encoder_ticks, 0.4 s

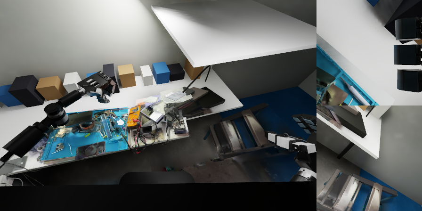R joints 62 -58 -120 -115 81 -109 -57, 296 -491 269, 62 20 -76, -18 98 11, 114, tips -112 -40 144, -161 -173 131, -136 -196 131, -110 -215 123. L joints -88 -39 -85 88 -131 -13 -82, 630 306 116, -2 7 -100, 100 6 -1, 39, tips -113 66 131, -108 112 131, -82 129 131, -59 147 123. Torso joints 26. Base. Camera 44 4 760, 63 -2 -78, -2 -100 1
2759,1388,683,737,2972,810,1399,114,-112,-40,144,-161,-173,131,-136,-196,131,-110,-215,123,1043,1608,1084,3045,558,1895,1112,39,-113,66,131,-108,112,131,-82,129,131,-59,147,123,26,0,0,2048

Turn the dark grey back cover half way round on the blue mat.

2759,1388,683,737,2972,810,1399,114,-112,-40,144,-161,-173,131,-136,-195,131,-109,-214,123,1175,1683,914,3016,432,1503,1318,65,-113,60,135,-123,131,136,-98,150,136,-73,167,128,26,0,0,2047
